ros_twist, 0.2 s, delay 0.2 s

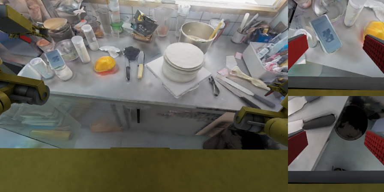R 357 -655 149, 9 -24 -97, -93 -38 1, 83. L 585 474 296, 53 7 -85, 12 -99 0, 83. Base. Head 0 57. Camera 60 0 657, 54 -2 -84, 0 -100 3

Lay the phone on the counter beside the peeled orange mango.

right_twist: {linear: {x: 0.000, y: 0.000, z: 0.000}, angular: {x: 0.00, y: 0.00, z: 0.00}}
right_gripper: {position: 0.083}
left_twist: {linear: {x: 0.000, y: 0.000, z: 0.000}, angular: {x: 0.00, y: 0.00, z: 0.00}}
left_gripper: {position: 0.083}
cmd_vel: {linear: {x: 0.053, y: -0.004}, angular: {z: 0.03}}
head: {pan: 0.00, tilt: 0.00}
